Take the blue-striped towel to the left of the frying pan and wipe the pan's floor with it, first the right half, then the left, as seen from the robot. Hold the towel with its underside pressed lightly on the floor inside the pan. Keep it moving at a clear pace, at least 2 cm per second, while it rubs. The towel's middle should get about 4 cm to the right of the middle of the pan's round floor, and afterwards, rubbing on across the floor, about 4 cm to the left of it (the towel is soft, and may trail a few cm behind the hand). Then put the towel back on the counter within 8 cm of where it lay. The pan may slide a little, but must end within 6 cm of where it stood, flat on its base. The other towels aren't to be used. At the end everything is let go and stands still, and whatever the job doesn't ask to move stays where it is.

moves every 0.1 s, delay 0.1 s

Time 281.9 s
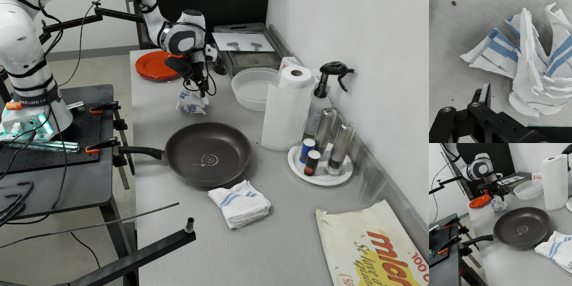C542 R477705552499600499433500574088e423551505

R501495500
R501496498
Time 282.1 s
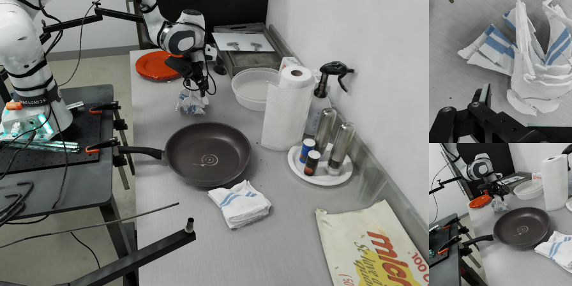C542 R478705553500600499433500574088e423551506

R500496497
R499496497
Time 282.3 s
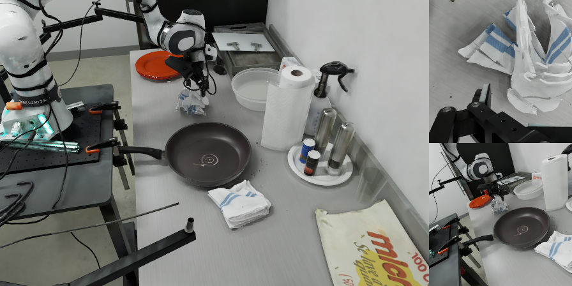C542 R478705552500600499433500574088e423551506

R499496498
R499496499
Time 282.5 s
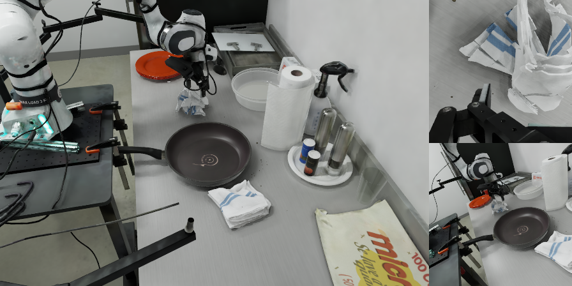C542 R478705552500600499432501574088e423551506

R498483499
R498470498
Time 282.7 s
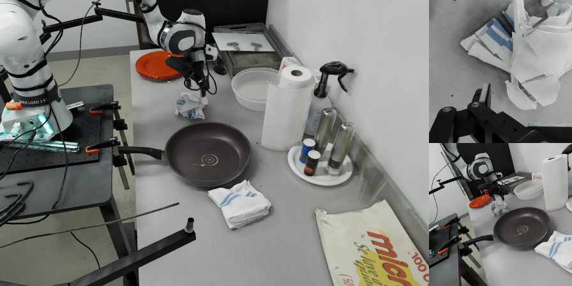C542 R479704552500600499432501574088e423550505

R496455498
R493444496
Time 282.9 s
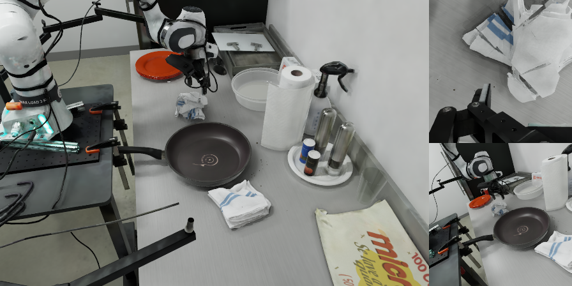C542 R480700553502600500432501574088e421547504

R490438495499500503500
R489435495499500503500
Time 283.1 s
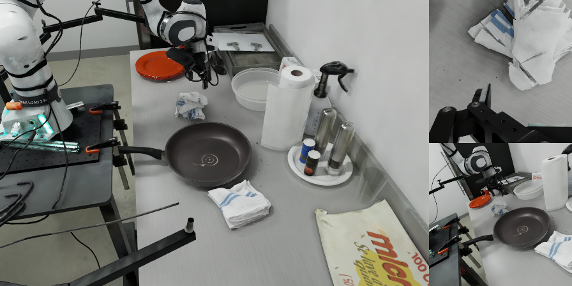C542 R481691554502600500433501574088e418542502

R488438494499500503500
R488442493498500503500
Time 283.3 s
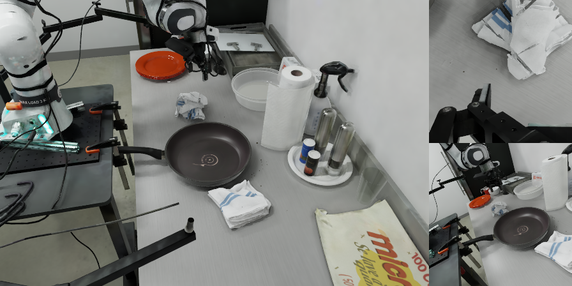C542 R481681554502600501433501574088e414537500

R488461492498500503500
R489479493499500503500
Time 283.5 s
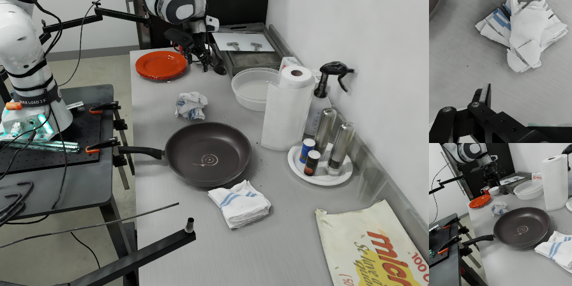C542 R480673554502600500433501574088e410532497

R490493493499500503500
R491501494499500503500
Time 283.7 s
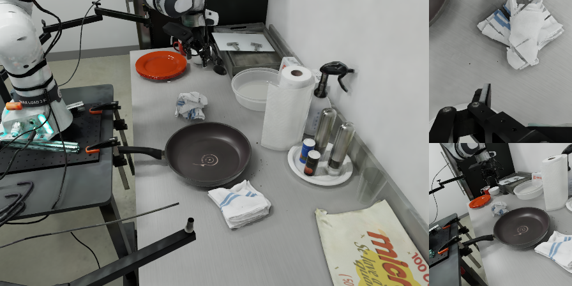C542 R480671553502600500433501574088e409531496

R492503495499500503500
R493501497499500503500
